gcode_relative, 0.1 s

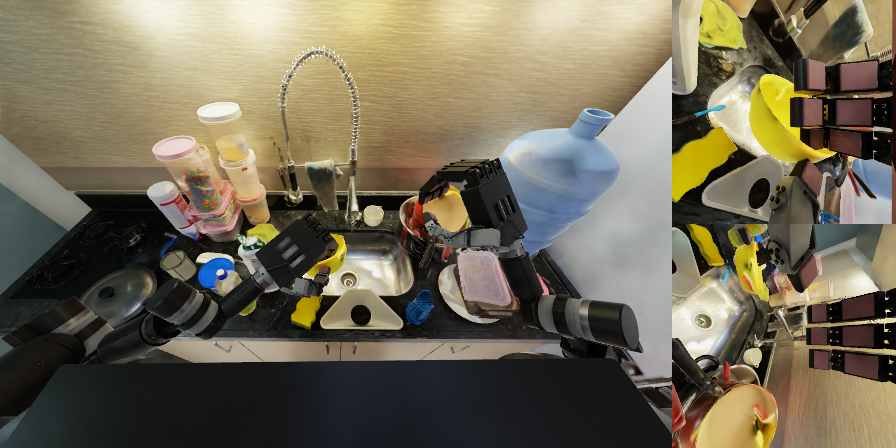R 487 -215 368, 11 98 15, 98 -13 13, 38, tips -22 92 161, -34 130 158, -38 151 134, -35 170 108. L 443 23 195, -13 -92 -37, -98 17 -5, 0, tips -12 -101 155, -26 -110 131, -26 -106 87, -25 -124 62. Base. Camera 110 2 724, 67 -1 -74, -1 -100 0

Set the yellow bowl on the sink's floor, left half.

T1 G91 G1 X16.5 Y-9.9 Z-12.4 A0.1 B2.0 C-5.3 S37.3
T2 G91 G1 X16.7 Y-1.4 Z-20.3 A2.1 B1.6 C4.0 S0.0
